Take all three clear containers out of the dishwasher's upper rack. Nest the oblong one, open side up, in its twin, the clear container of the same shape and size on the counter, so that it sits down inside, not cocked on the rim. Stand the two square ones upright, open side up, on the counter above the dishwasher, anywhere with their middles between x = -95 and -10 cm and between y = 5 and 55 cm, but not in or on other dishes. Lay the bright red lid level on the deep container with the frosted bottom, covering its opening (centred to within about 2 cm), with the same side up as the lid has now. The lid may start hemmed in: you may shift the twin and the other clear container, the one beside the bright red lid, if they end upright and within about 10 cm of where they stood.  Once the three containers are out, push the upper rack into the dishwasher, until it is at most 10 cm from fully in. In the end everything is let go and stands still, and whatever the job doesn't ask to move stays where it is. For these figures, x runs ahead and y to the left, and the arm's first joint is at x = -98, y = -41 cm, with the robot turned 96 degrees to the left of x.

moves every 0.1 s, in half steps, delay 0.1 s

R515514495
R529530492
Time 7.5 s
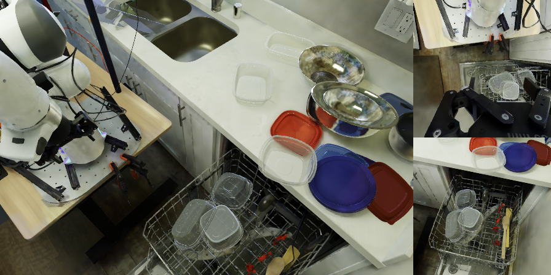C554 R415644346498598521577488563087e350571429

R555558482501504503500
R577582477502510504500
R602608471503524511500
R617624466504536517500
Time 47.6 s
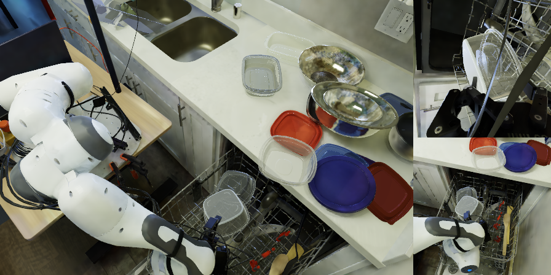C554 R509751330544551574495584445080e419625329

hold
hold
hold
hold
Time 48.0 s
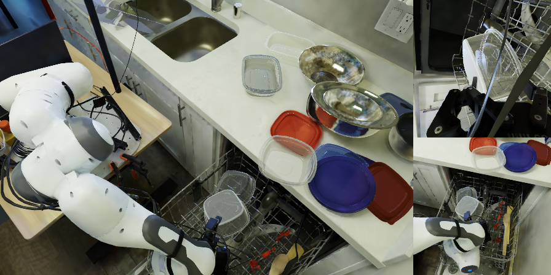C554 R509751330544551574495584445080e419624329

R497476501
R496456500
R493410496
R490370494
R483318494
R473282498
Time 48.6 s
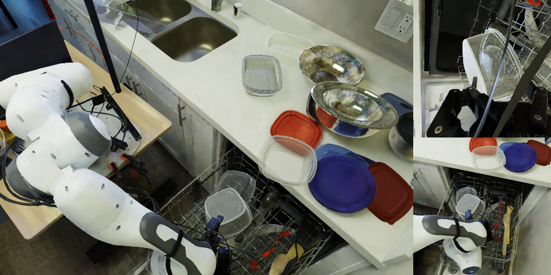C554 R511739327544550575496584446080e417616331

R465258504
R458248507
R456254515495496497490
R455264519490492489490
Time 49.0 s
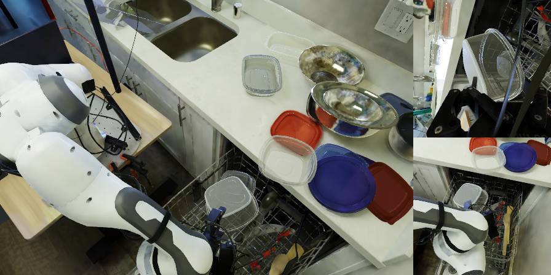C554 R510702324544548576499585447080e411596338

R464284536485486479490e449364610
R469302551478480470490e456380614
R482328583473474460490
R491348607470470453490
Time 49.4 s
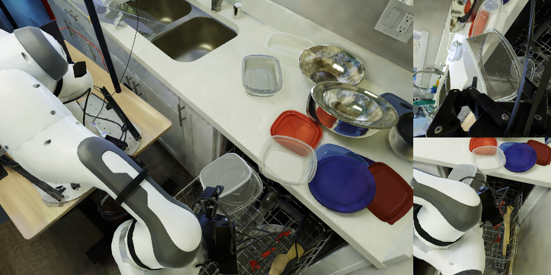C554 R508668328544547577516580442080e405579351

R501384637468468450490
R505412656465468446490
R510446668465466443490
R510472671463468442490
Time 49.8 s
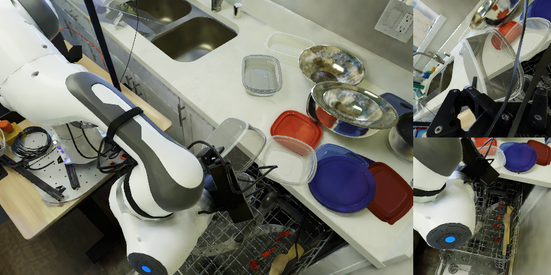C554 R513649349542545579549562439080e402569366

R514494668462468439490
R517508663460470438490
R518514659460470438490
R518514654460472435490
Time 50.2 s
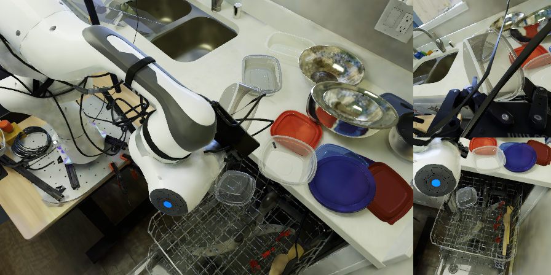C554 R518644372541542581574537444080e401564378

R518514650460472435490
R519516645459472433490
R518516643459474433490
R518516640460474431490
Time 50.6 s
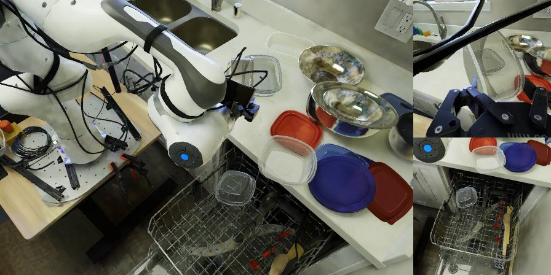C554 R524642400541538583591495458080e400562390

R515518640460474431490
R512518641460474431490
R509518642460474431490
R507520642461476429490
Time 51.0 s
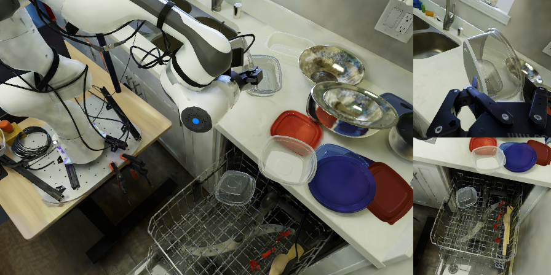C554 R528641425540534585587456476080e400561397

R502520642461476429490
R499522643463476430490
R494524644463478430490
R493524646466478430490
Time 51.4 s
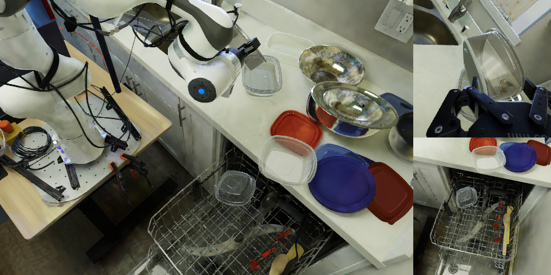C554 R529639447540531586570428493080e400561401

R488526650467480431490
R487528651469480432490
R486526656471480433490
R487522659473480434490
